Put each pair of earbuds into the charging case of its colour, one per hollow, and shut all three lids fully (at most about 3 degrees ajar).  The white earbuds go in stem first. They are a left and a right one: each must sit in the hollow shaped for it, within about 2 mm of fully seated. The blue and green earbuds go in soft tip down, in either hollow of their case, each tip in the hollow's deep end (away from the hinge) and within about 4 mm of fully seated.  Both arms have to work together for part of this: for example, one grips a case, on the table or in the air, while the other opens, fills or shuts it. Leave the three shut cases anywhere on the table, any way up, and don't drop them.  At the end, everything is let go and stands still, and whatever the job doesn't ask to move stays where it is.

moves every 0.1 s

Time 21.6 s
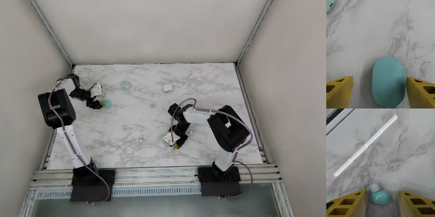C560 R515735328469587462428504569038 L417729393565574516520503402060

L507505490497503499500
L507505490497503499500
L507505490497503499500
L506505490497502499500
L505505491497502499500
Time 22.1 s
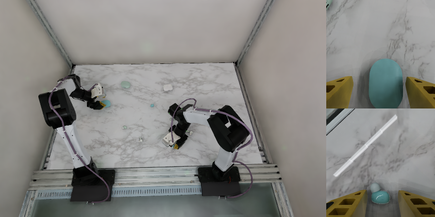C560 R515735328469587462428504569038 L418730392566574514519503402060

L503503493
L501501496
L501500497
L501500497
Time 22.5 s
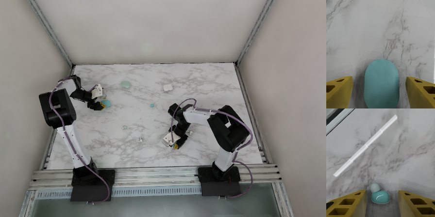C560 R515735328469587462428504569038 L419730391566574513518502402060

L501500498
hold
hold
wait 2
R500500500500500500495 L500500500500500500495
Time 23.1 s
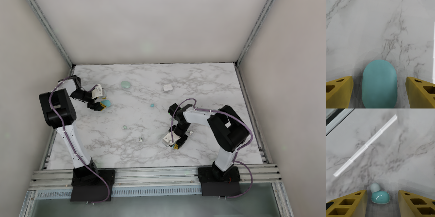C560 R515735328469587462428504569038 L419730390566574512518501402059

R500500500500500500495 L500500500500500500495
R500500500500500500490 L500500500500500500490
R500500500500500500490 L500500500500500500490
R500500500500500500490 L500500500500500500490
